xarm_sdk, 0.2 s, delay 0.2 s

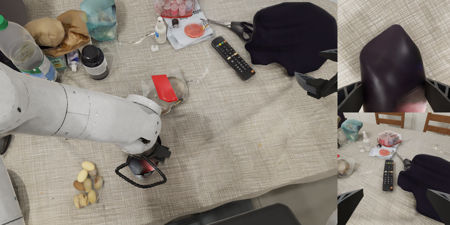R 356 -408 213, 75 32 -58, 39 -92 -1, 89. L 293 41 43, -1 0 -100, -59 -81 1, 76. Camera 101 27 879, 33 -9 -94, -26 -96 0
right.set_servo_cartesian([356.2, -407.5, 213.2, -178.7, -54.5, 21.9])
right.set_gripper_position(847)
left.set_servo_cartesian([293.3, 40.6, 42.7, 179.5, 0.4, -36.0])
left.set_gripper_position(718)

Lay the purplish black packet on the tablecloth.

right.set_gripper_position(845)
left.set_servo_cartesian([294.5, 41.4, 42.7, 180.0, 0.4, -36.5])
left.set_gripper_position(664)
